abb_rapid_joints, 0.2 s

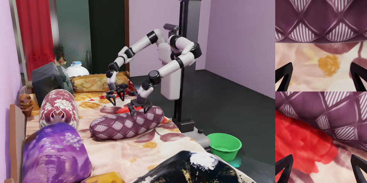R joints -58 2 -62 -73 -6 17 -78, 444 151 163, -25 32 -92, 81 59 -2, 89. L joints -58 83 -66 -94 17 6 -61, 396 390 171, 6 -25 -97, -98 -22 -1, 89. Camera 897 1687 819, -33 -88 -34, -93 36 0
T_ROB_R: MoveAbsJ [-58.4,2.3,-61.5,-72.7,-5.8,16.7,-78.1], vmax, fine, tool0;
T_ROB_R: g_MoveTo 88.9;
T_ROB_L: MoveAbsJ [-57.9,82.7,-66.1,-94.2,17.4,5.8,-60.9], vmax, fine, tool0;
T_ROB_L: g_MoveTo 89.2;

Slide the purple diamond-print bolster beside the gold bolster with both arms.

T_ROB_R: MoveAbsJ [-58.4,0.7,-60.8,-70.8,-6.0,16.9,-77.9], vmax, fine, tool0;
T_ROB_L: MoveAbsJ [-57.5,82.1,-65.7,-93.4,17.6,5.2,-61.4], vmax, fine, tool0;
